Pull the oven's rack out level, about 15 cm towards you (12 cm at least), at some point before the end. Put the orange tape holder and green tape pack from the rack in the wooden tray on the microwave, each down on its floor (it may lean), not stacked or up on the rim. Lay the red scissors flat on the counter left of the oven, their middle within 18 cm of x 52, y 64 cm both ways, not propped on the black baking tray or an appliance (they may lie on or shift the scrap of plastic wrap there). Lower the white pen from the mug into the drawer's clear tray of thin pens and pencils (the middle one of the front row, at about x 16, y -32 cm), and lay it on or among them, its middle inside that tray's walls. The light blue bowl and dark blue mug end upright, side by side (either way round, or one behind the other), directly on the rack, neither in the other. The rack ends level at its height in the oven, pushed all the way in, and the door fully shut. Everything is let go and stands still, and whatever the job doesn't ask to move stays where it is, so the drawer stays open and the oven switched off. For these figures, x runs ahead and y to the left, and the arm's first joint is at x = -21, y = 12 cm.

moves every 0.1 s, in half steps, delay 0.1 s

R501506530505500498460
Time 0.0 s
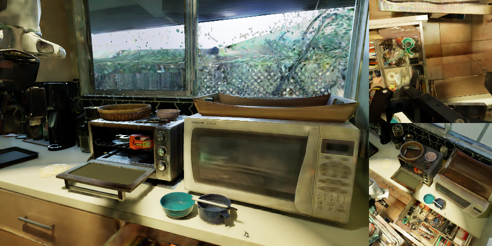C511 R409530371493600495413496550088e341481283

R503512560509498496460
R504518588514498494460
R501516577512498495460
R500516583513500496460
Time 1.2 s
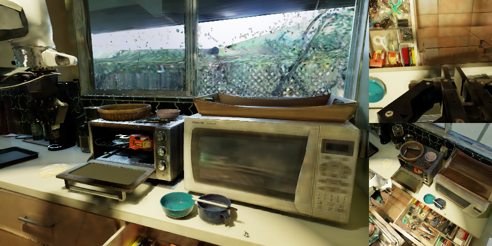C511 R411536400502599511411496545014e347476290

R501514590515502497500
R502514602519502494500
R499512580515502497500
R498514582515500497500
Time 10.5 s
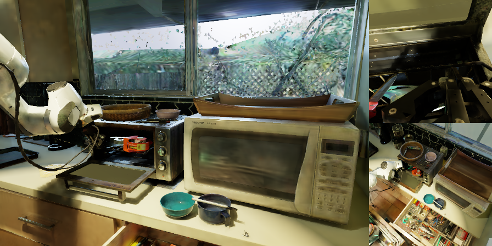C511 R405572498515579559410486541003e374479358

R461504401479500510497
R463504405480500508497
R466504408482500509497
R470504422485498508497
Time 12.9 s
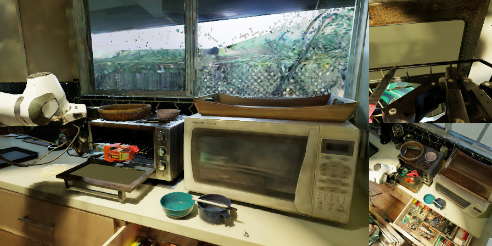C511 R395573473509589544410488543003e367471340

R504500505
R504500505
R504500505
R504500505
R504500506
R504500506
R504500506
R504500506502500501514
R504500506502500501511
R502500505502500501510
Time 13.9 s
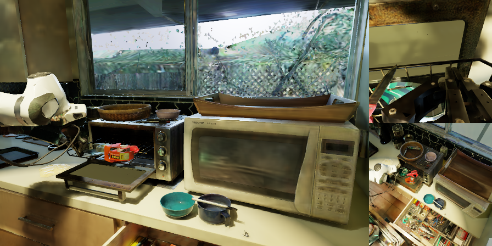C511 R395573473509589544411488544009e367471340

R494500508
R489498508
R489498508
R489498508
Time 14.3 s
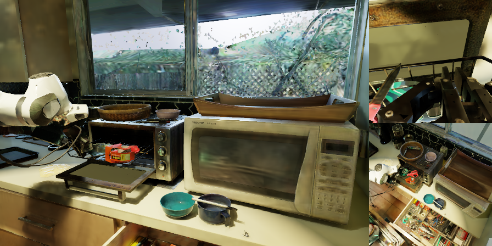C511 R396573473509590543411488544014e367471340

R489496508
R492496507
R496496507
R498464499
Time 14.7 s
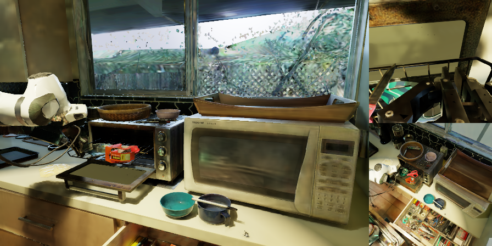C511 R395573473509590544411488543014e367471340

R499432493
R516402477503510495500
R534384457503518490500
R561386437504532484500
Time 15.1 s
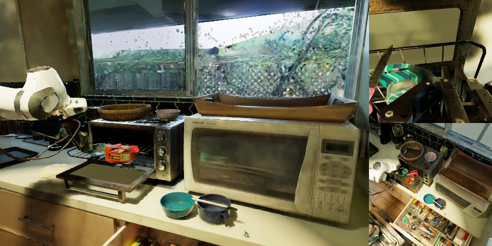C511 R395565475510588547411487543014e366470337

R588398421504544479500
R599430416502548479500
R597460415502548479500
R580482422502542483500
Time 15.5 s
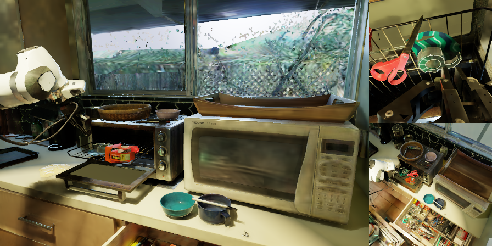C511 R407550469525584548418492557014e363469328

R578494423502540483500
R576498427505540482500
R574496430505538482500
R552498441503528486500
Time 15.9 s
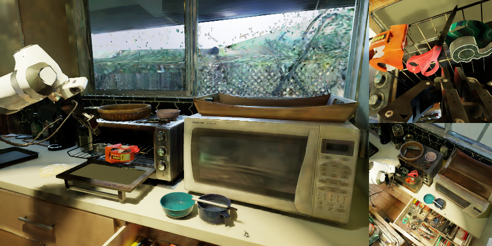C511 R418548462539581544429496571014e360469325

R544496449505524487500
R540494453504522488500
R540494453504522488500
R536496456504520488500
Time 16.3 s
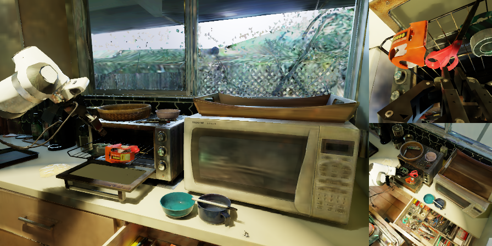C511 R425548458546579541437497577014e359469325

R531496457502518487500
R526496462501516489500
R524496463503514490500
R524496463503514490500
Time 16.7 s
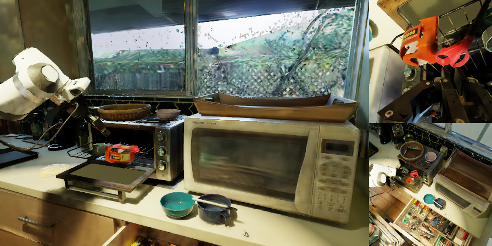C511 R429548456550577539441498581014e358469325

R526496462501514489500
R521496464501514489500
R515496467502510492500
R511498470501510494500
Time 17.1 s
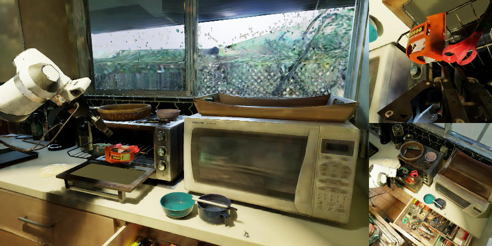C511 R431548455553576538444498583014e358469325

R508498471501508494500
R507498472499508493500
R507498472499508493500
R506496476501506494500
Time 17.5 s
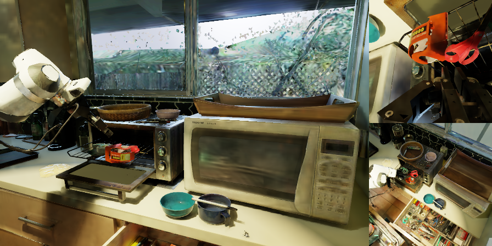C511 R432548454554576537445498583014e357469324

R503496481500504496500
R502498487
R500498496
hold
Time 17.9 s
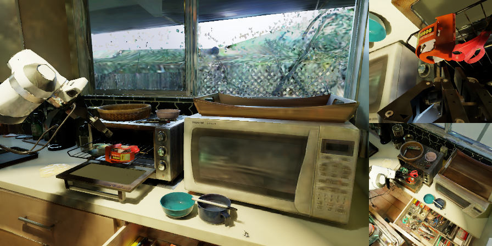C511 R432547451556574536447499585014e355469323

R501502503
R503502504
R503502504
R503502504
R502502505
R502502505
R502502505
R502502505
R511508505501498498540
R520514506502496496540
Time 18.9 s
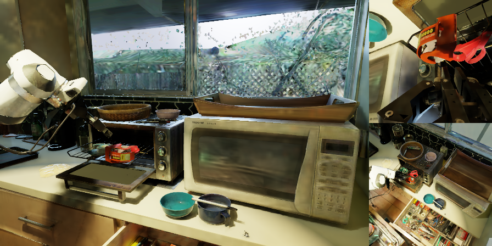C511 R432547451557574536447500585015e355469323

R529520506505496494540
R531524509507494495540
R529528510510492494540
R526530511511492497540
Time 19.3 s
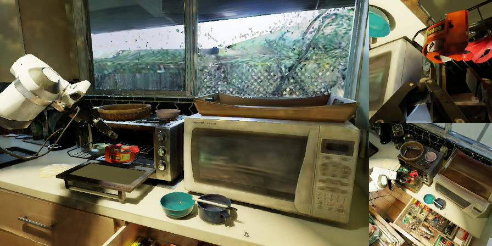C511 R437550450560572536446502584050e356469325

R522532509511492497533
R522532509511492497524
R519536512510492498514
R512538515506494501505
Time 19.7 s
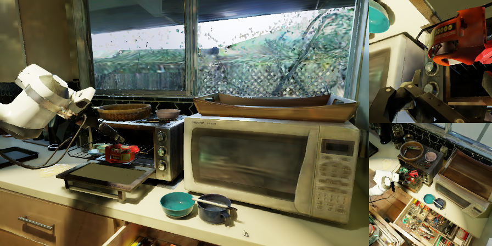C511 R443554450562568540444502583086e359469328

R509536518505494503500
R504528522505494503500
R503520524507494504500
R502518523507496504500
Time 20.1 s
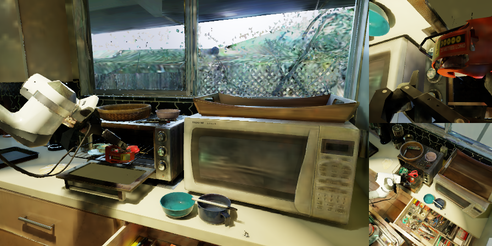C511 R445559451562567540444503583089e362469331

R502516523506496505500
R500516522504496505500
R500516522504494505500
R499512520505494503500
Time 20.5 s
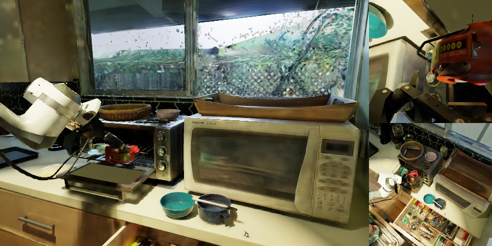C511 R446562452562567540444502583089e365469333

R498506517505496503500
R494502515504496505500
R493500514504496505500
R492498512504496505500
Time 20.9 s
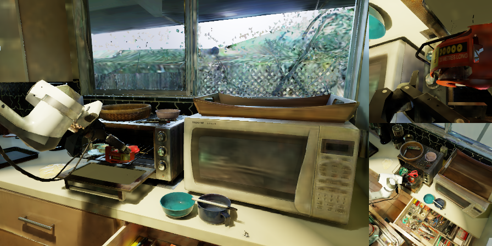C511 R447563453562567541444502583089e367470334

R492500512504496505500
R494500508503496504500
R496500507
R498500504
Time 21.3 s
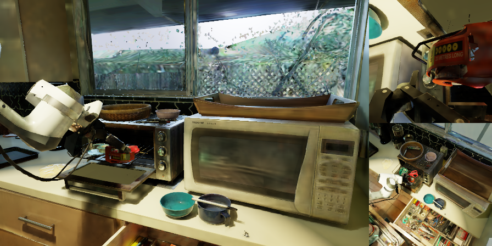C511 R446563454561567542443500582089e367470334

hold
hold
hold
hold
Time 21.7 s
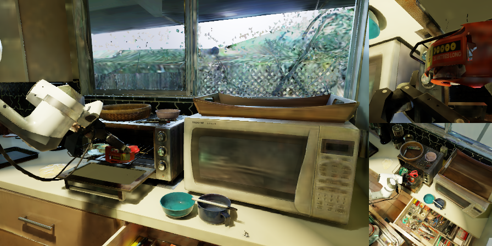C511 R446563454560567543442499582089e367470334

R500500500500500500460
R500500500500500500460
R500500500500500500460
R501500498500500500460
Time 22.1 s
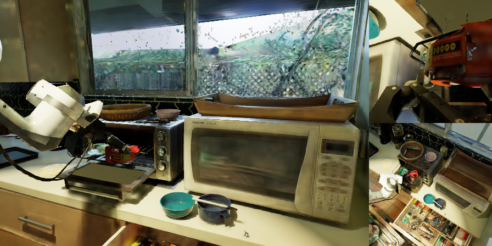C511 R446563454560567543442499582072e367470334

R501500498500500500460
R501500498500500500460
R498500499500500500460
hold
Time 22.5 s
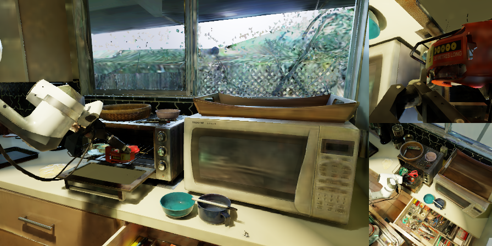C511 R446563454560567543442499582068e367470334

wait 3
R497470496
R496440491
R496412487
R494392481
R491416478
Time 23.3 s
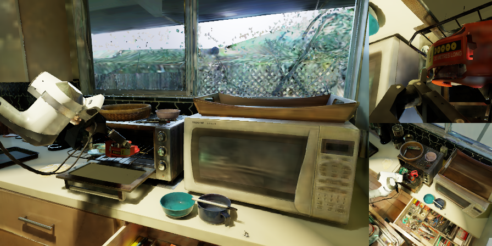C511 R446557455559568544442497582068e365469333

R490450475
R491484473496502495490
R496502473494502499490
R497504476494504499490
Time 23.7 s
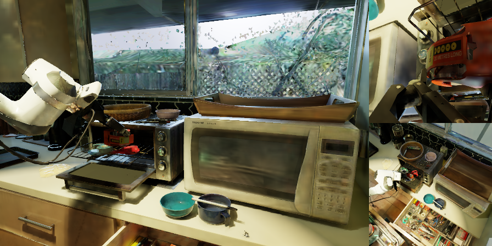C511 R446548455559566546441497581068e360469329

R498500479494504499490
R496498482
R496496487
R497496492
